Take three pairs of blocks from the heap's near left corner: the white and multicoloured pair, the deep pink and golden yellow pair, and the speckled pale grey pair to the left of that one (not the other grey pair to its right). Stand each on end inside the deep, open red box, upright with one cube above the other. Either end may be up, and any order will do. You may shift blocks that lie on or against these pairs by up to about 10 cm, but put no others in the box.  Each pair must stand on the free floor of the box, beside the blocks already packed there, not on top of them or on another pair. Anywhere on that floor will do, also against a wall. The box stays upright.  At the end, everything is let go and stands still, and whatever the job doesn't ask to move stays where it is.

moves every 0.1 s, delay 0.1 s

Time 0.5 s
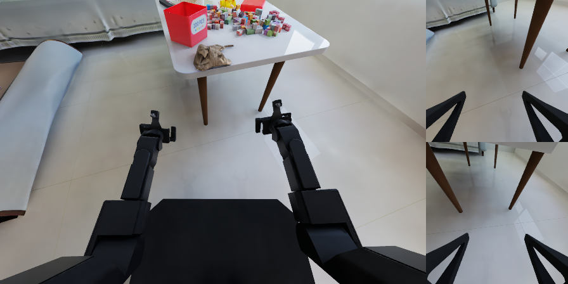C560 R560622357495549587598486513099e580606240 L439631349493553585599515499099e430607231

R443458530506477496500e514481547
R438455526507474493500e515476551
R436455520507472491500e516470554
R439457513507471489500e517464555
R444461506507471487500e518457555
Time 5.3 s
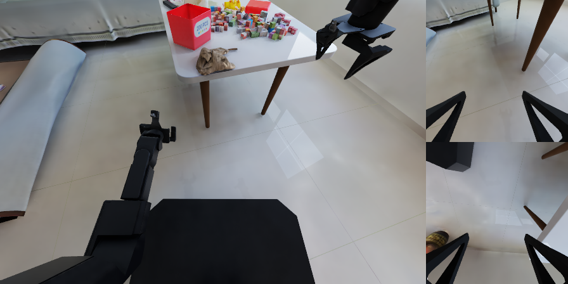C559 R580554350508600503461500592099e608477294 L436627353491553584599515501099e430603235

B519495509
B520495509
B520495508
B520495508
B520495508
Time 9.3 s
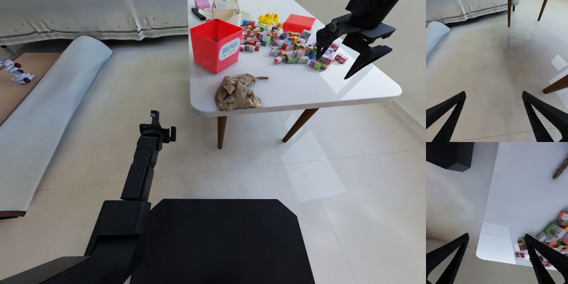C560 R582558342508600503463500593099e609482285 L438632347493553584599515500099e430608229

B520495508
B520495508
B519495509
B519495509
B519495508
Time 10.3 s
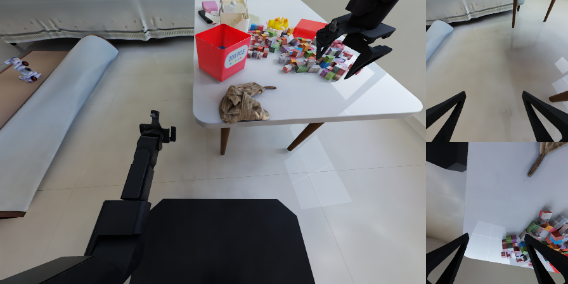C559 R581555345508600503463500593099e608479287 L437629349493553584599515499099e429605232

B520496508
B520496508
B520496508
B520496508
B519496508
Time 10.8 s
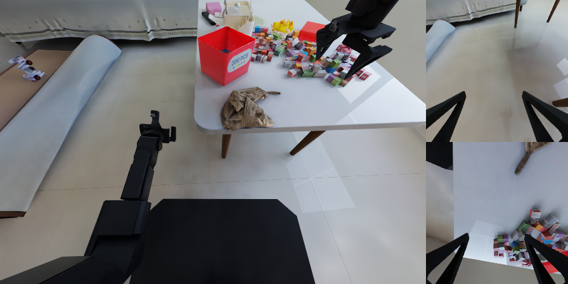C559 R588556345508600503464500593099e614479288 L444629351493553585599515499099e435605233

B519497509
B519497509
B520497508
B520497508
B520497508
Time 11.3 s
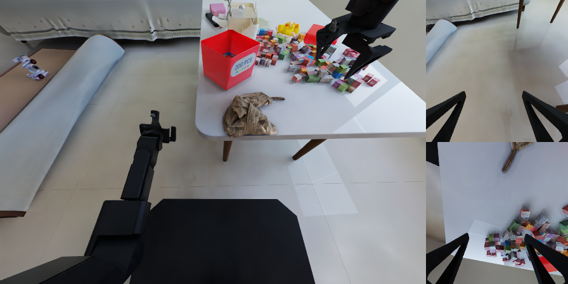C559 R582558344508600503463500593099e609481287 L438631350493553585599515499099e430607232

B520497508
B520497509
B520497509
B520497508
B520497508
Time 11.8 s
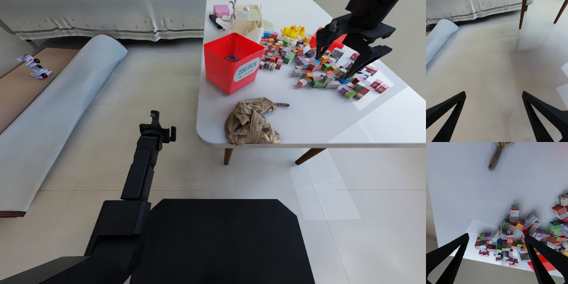C560 R582557343509600503464500593099e607480286 L437630349494553585599515498099e428607232

B520497508
B520497508
B520497509
B520497509
B520497508
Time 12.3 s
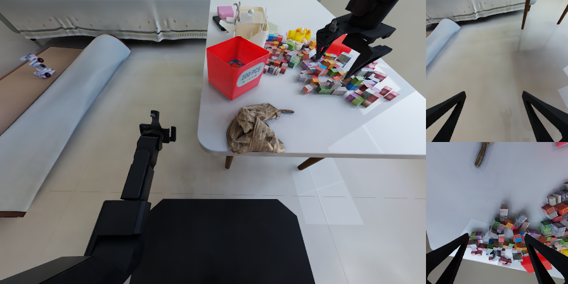C559 R583556343508600503463500593099e609479286 L438630348493553584599515499099e430606231

B515498506
B510499503
B505499501
hold
hold
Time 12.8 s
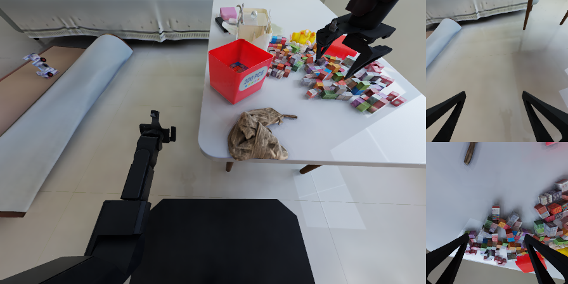C559 R585557345508600503463500593099e611481288 L441631350493553584599515499099e432607233

hold
R498509498501500498460
R495517496502500495460
R493523489500498493460
R490524487500497493475e501512506
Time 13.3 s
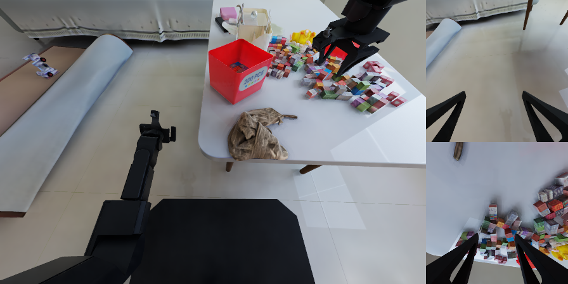C559 R585560346512599507466498594057e611481288 L441631350493553584599515499099e432607233

R488525488500497495491e504519507
R487531488498497498500
R494531487497498499500
R496525490497498499500e508524505
R498522492497498499500e510526504
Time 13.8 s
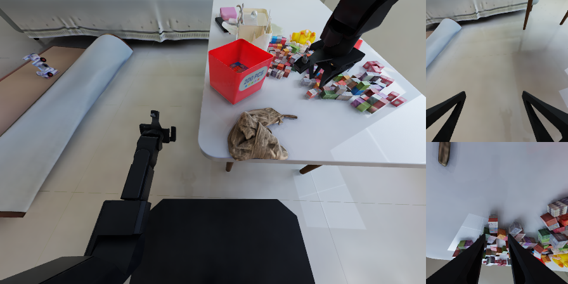C559 R582569345520597510465498593039e611486291 L441631350493553584599515499099e432607233

R497521493497500503500
R500514496
R502511498
R503513497
R503512496
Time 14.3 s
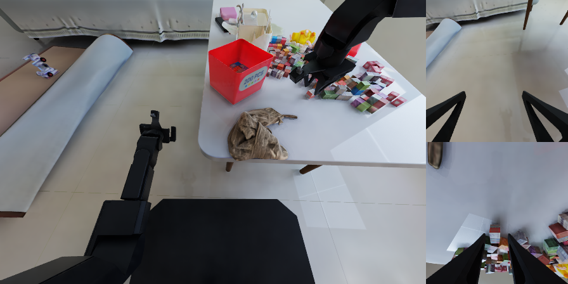C559 R581575343519598508464499593039e613493292 L441631350493553584599515499099e432607233

R503511497e506513500
R502511498e505514500
R502512497
R504508498
R503505499500500499473
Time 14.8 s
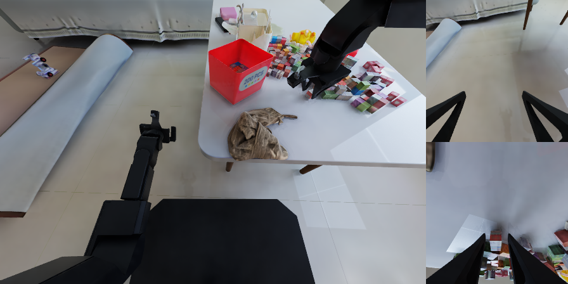C559 R581578343518598508464500593039e614496292 L441631350493553584599515499099e432607233

R503505499500500499473
R503505499500500499486
R502505498500500500494
R502505498499500499494
R501504497499500500494
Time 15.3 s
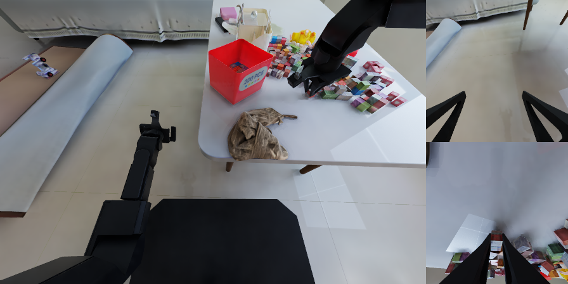C559 R581578343519598509463499593019e615496292 L441631350493553584599515499099e432607233

R500504498499500500504
R500503497
R500503498
R500503498
R500503498
R500503498
R500503498
R501503498
R501503498
R500503498
R500503498
R501503498
R501503498
R499494498496500507500
R498486497493500515500
R499478502496503518500
R500472507499506518500
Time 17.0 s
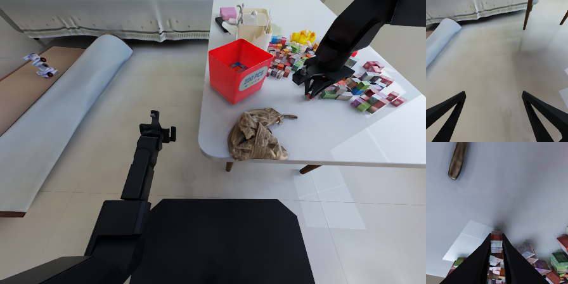C559 R580577340505600499462503592019e617498291 L441631350493553584599515499099e432607233

R498474508502508518500
R497480507504510518500e515496483
R497485501503511518500e517497480
R502486500504509514500
R496483499504509517500
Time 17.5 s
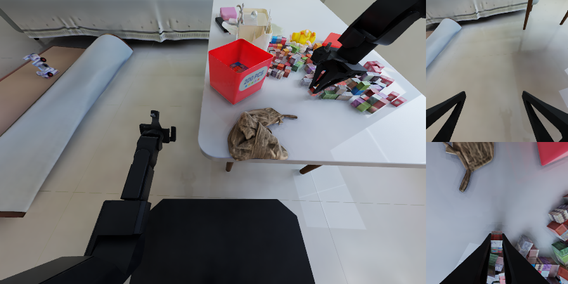C559 R580572340475597500478494597019e625500283 L441631350493553584599515499099e432607233

R492484498504509517500
R492489495504508517500
R492488495504508517500
R494488495504509517500
R492487496504509517500
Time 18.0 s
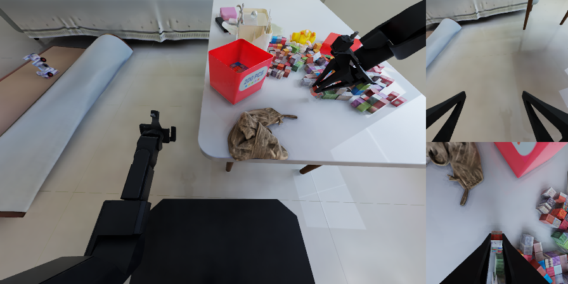C559 R579570339449585512500486599019e634505272 L441631350493553584599515499099e432607233

R492488494504509517500
R492488495504508516500
R492489494504508517500
R492489495504509517500
R493490493504509516500
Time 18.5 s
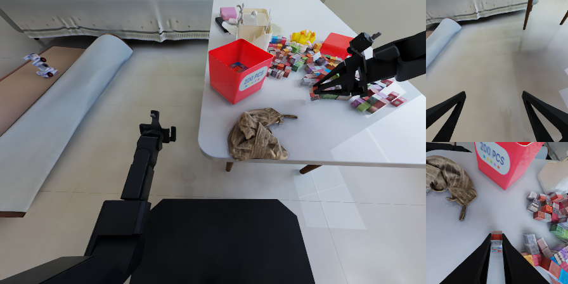C559 R577569337430566527524486596019e640510262 L441631350493553584599515499099e432607233

R492490494504508516500
R491491494504508517500
R492493495504509517500
R492497493503509517500
R493499494503508516500
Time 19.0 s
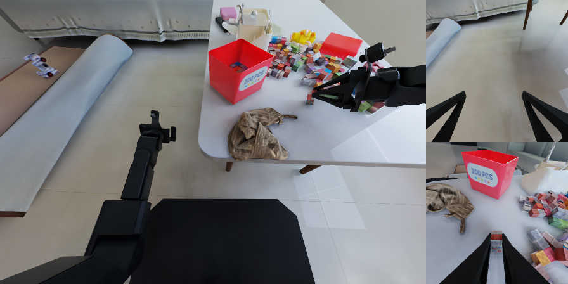C559 R576570335422543545546491588019e644514254 L441631350493553584599515499099e432607233

R492502493503507515500
R492504494502507513500
R492505493500504510500
R493507493499500504500
R494509495
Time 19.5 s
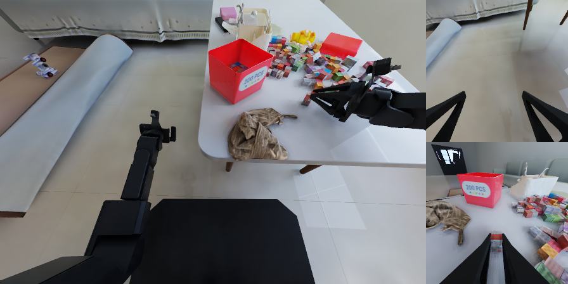C559 R575571335421521558559498581019e645518251 L441631350493553584599515499099e432607233

R494509495498499500525
R495508495498499500525
R494502497499498500516
R494490503
R495488505503499501500
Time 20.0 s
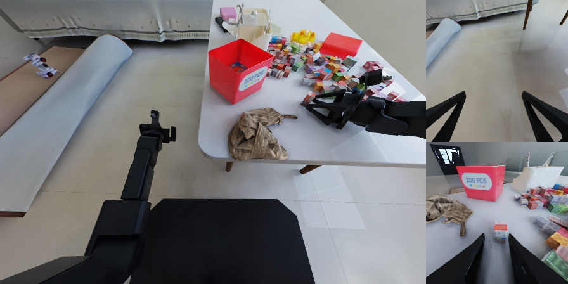C559 R576576332422524557559502580042e645518252 L441631350493553584599515499099e432607233

R494488505503499501500
R495490503
R494490503498499494500
R496493503493499488500
R496490502492499488500
R499493502491500487500
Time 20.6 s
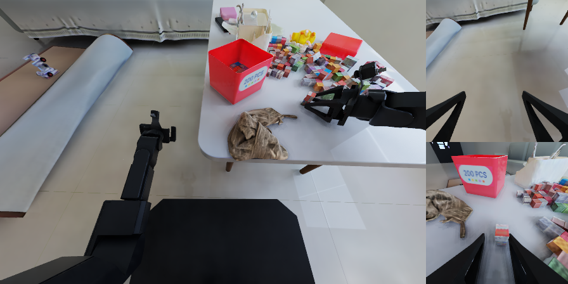C559 R575576333425539554558500581042e645517252 L441631350493553584599515499099e432607233

R498493501491500487500
R496493501492500487500
R494493502492499488500
R494493501491499488500
R496494502491500487500
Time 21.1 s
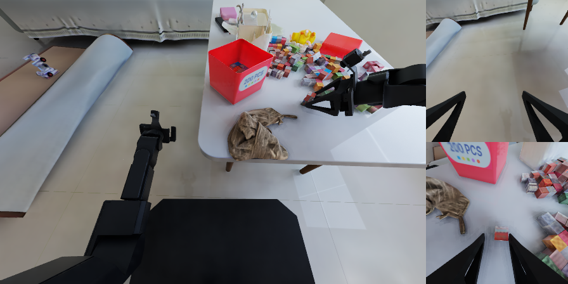C559 R575575332440567543559500581042e644513254 L441631350493553584599515499099e432607233

R495494501491499487500
R495496500490499487500
R495497501490499487500
R496498500490499486500
R497499500489500486500
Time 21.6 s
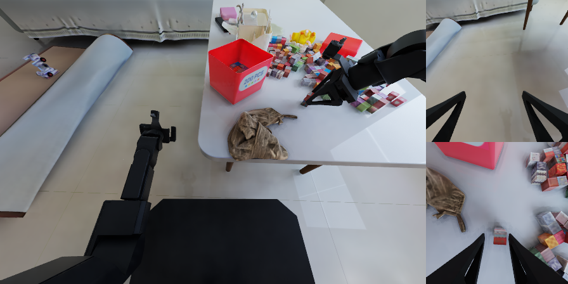C559 R575574333461588529559499581042e641510261 L441631350493553584599515499099e432607233

R497498501489500487500
R499499502490500486500e484485525
R501500504495501492500e489489515
R503499506
R507502503499503500500
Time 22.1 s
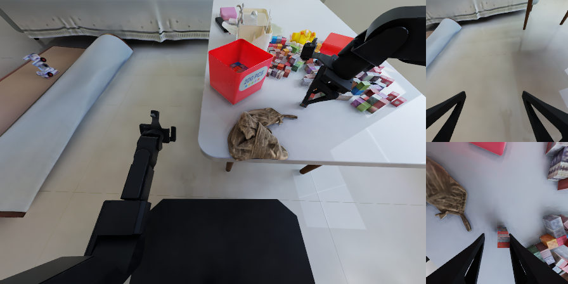C559 R572573332480597515556499583042e635505271 L441631350493553584599515499099e432607233

R507502503499503500500
R507502503499503500500
R507502503499503500500
R506502502
R504501501
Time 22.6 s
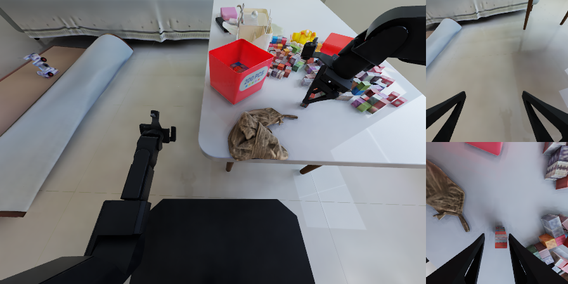C559 R573573333480597515557499582042e635505272 L441631350493553584599515499099e432607233

R503501500
R502501500
hold
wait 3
R503500501500498500495
R505500502500496500495
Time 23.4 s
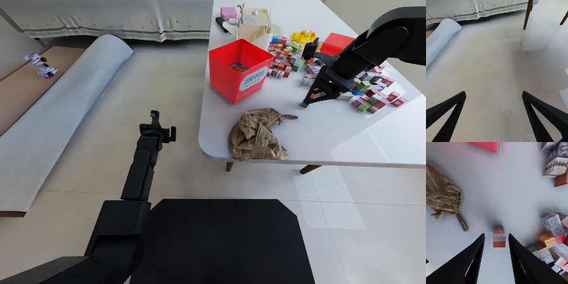C559 R574573333480597514557500582042e635505271 L441631350493553584599515499099e432607233

R505500503500499500472
R503500503500500500475
R500500501500500500487
R500500501500500500494
R499500500500499500494
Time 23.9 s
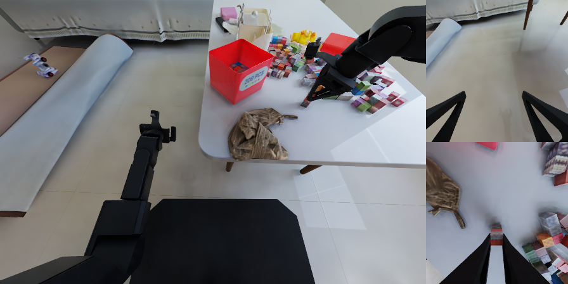C559 R575573333480597514556500583019e635504271 L441631350493553584599515499099e432607233

R499500500500500500494
R496488501500500500504
R492477502500501500500
R482460510503503500500
R470450513503503500500
R460446515504501500500
R459447513504500500500
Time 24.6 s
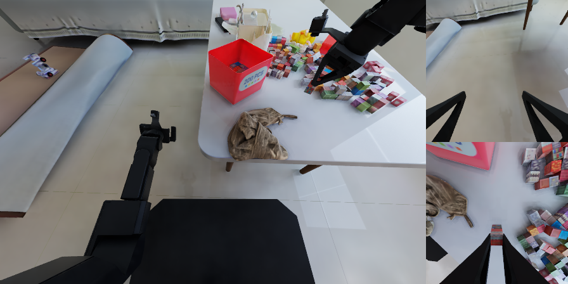C559 R571560337482597514564501577019e632499273 L441631350493553584599515499099e432607233

R457454513503501499500e471465521
R455459517503503499500e465461523
R459472518503503497500
R464486517502503499500
R467492515500503500500
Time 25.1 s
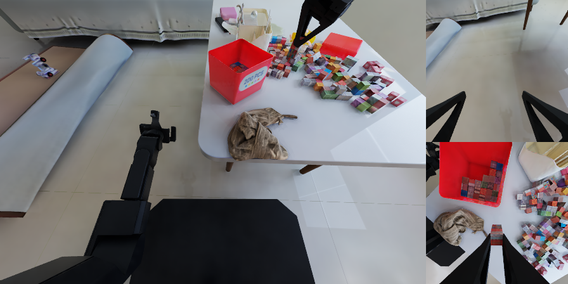C559 R551541344484597518569498572018e618485284 L441631350493553584599515499099e432607233

R465494516501503500500e465482520
R461497516501503499500e461481520
R465498516501502497500
R463497517501502499500
R464499517501504500500
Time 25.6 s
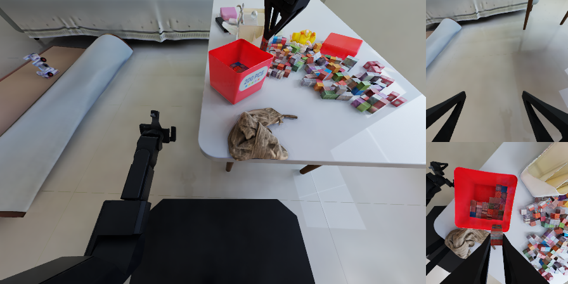C559 R535540352486597519574497568018e602480294 L441631350493553584599515499099e432607233

R465501515501503500500
R475503508e474494510
R479503507500501501500e477494507
R485502509
R482496508501501499500
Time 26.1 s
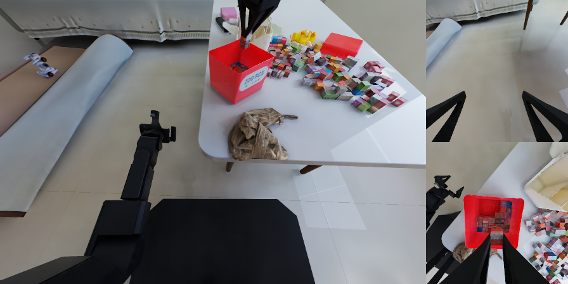C559 R523541357486597520577498564019e589478300 L441631350493553584599515499099e432607233

R483497506
R485498505
R488499503500501500500
R489499503
R488500502
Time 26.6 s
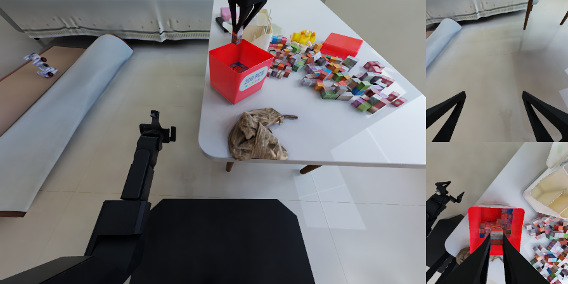C559 R518540361488597522579496562019e583477302 L441631350493553584599515499099e432607233

R488501502
R488502501500500500500
R491503500
R493503498
R495503498
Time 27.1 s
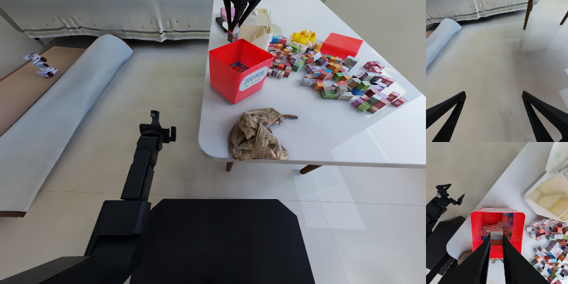C559 R515540362488597523579495561019e580477303 L441631350493553584599515499099e432607233

R495503498
R495503498
R495503498
R495502498
R496500499
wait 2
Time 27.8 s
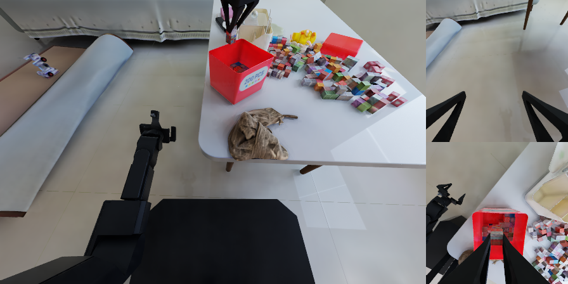C559 R514540362488597522579496561019e579478303 L441631350493553584599515499099e432607233

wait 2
R500515503
R499530505500501500500
R501529503
R502530504
R503530508502501499500
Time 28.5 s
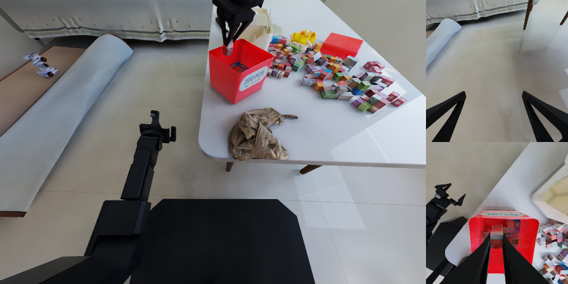C559 R512549362486597521579498561019e578483306 L441631350493553584599515499099e432607233

R504525506
R505526502499501497500
R503522503
R503522503
R504524501
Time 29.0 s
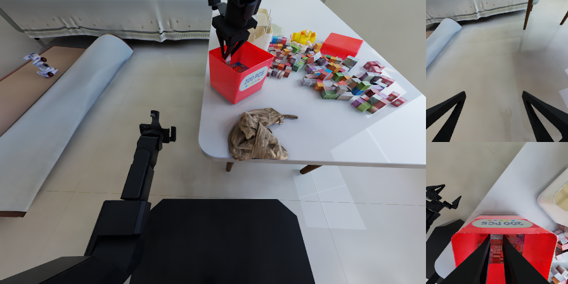C559 R512560364486597521580498560019e577488308 L441631350493553584599515499099e432607233

R505518501
R504512502
R504510502
R503511502
R503512501
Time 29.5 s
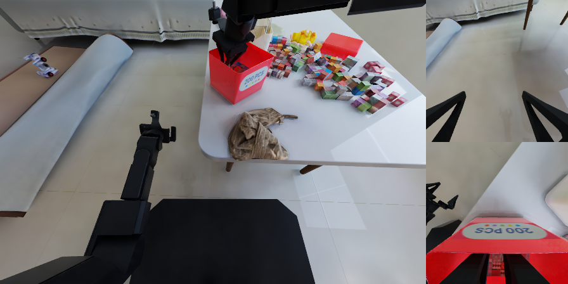C559 R512567364486597521580498559019e577492310 L441631350493553584599515499099e432607233

R503511502
R504507502
R504507502
R504507502
R504507502501500498514
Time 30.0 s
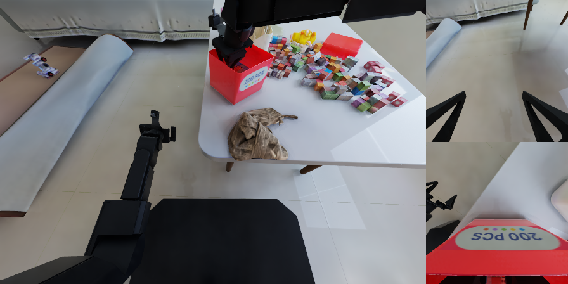C559 R512570364486597521580499559019e576494311 L441631350493553584599515499099e432607233

R504505502501500498507
R504502502
R504501502
R504501502
R503501501
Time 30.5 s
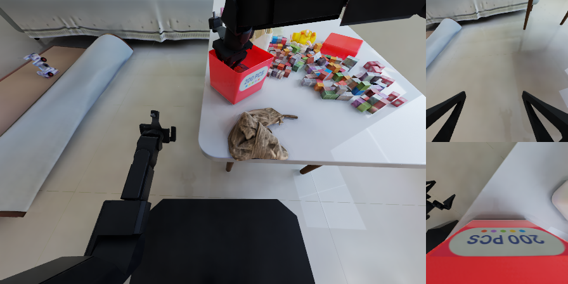C559 R513571364487597521580498559026e576495311 L441631350493553584599515499099e432607233

hold
hold
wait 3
R500491500
R501484499
R503463496
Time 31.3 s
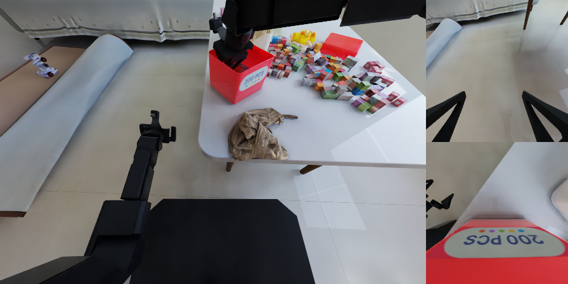C559 R513572364489597521580497559026e576494310 L441631350493553584599515499099e432607233

R505443493
R509434491501498502510
R511437489500496501510
R521462489497492498506
R529481492496487496500
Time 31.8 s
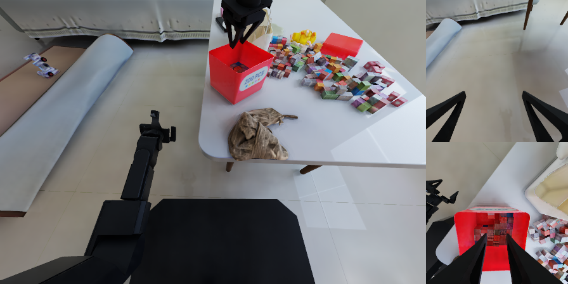C559 R519548362491597520578494562034e582481304 L441631350493553584599515499099e432607233

R526493496496491497500
R531498501497493495500
R535499501496488494500e510494492
R529497504498494496500e508492493
R533494506498496496500
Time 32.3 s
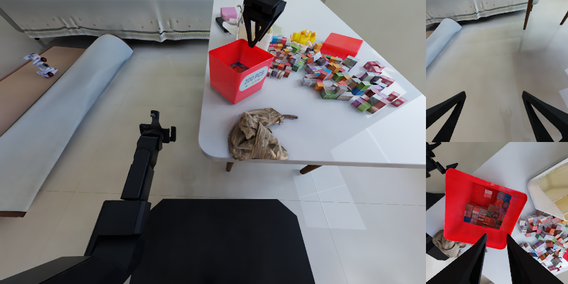C559 R532547358497599511560493580035e589479301 L441631350493553584599515499099e432607233

R533495502496489495500
R530497505498494496500
R533501506498496497500
R536504502497490495500
R534504503497493496500e508500496
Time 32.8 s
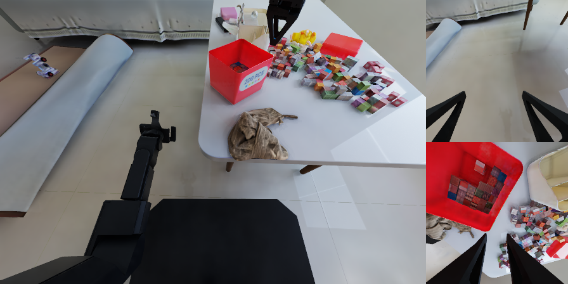C559 R546546358504600505543494590035e593479299 L441631350493553584599515499099e432607233

R535509503497495496500e507502498
R536510501497493495500
R538508502497493496500
R540513502496494496500
R540518502496495495500
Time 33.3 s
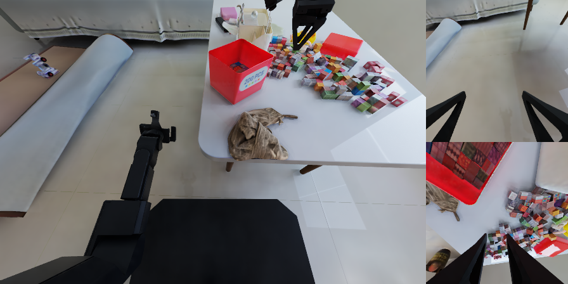C559 R562550358512599501526496597035e597481298 L441631350493553584599515499099e432607233

R539518501497494496500
R525511501498497498500
R521513501498500499500
R518516500498497499500
R519520499498497498500
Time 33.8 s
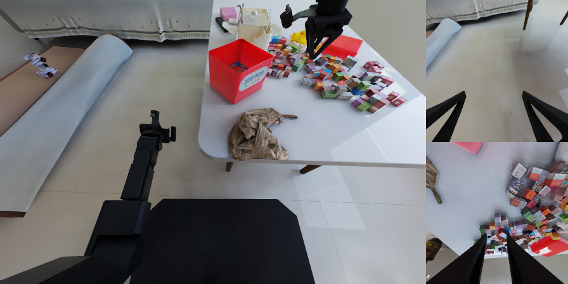C559 R575556358519598499515498599035e600485298 L441631350493553584599515499099e432607233

R517516499
R509512500
R505511501
R502511500
R501510500
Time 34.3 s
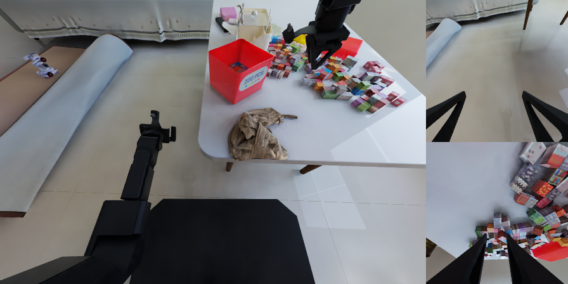C559 R580564358521598498512499599035e602489299 L441631350493553584599515499099e432607233

R501508500
R501508500
R501508500
R501507499
R502504500
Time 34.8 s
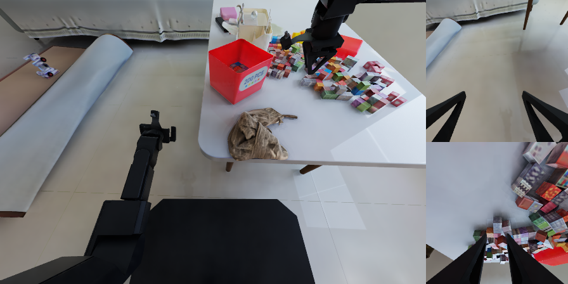C559 R580567358521598498512500599035e602491300 L441631350493553584599515499099e432607233

R501501500
hold
hold
hold
hold
hold
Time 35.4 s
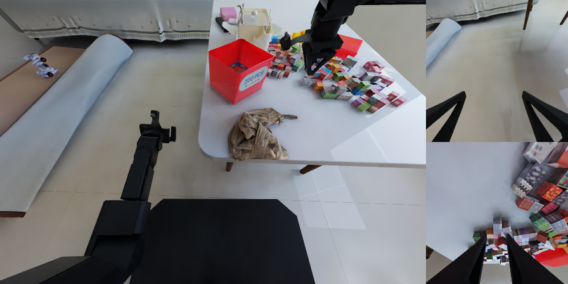C559 R580568358521598498513500599035e602492300 L441631350493553584599515499099e432607233

hold
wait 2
R499509500499499500500
R498516500
R497519499499498499500
R495514499
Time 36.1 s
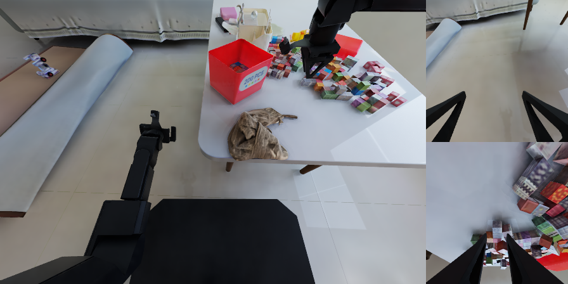C559 R581572358520598497513500599035e603494300 L441631350493553584599515499099e432607233

R495506500
R497504501
R499505500
R500507499
R500506500e503508500
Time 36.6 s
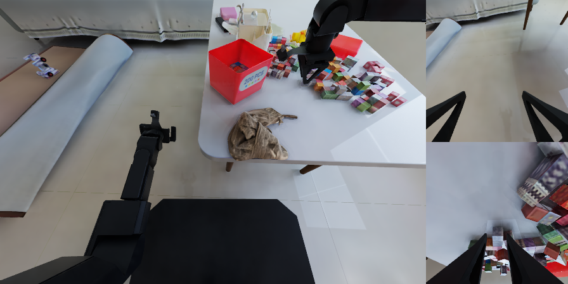C559 R581576358521598497512500599035e603497301 L441631350493553584599515499099e432607233

R499505500e503508500
R500506500
R502504500
hold
R500500501501499500477
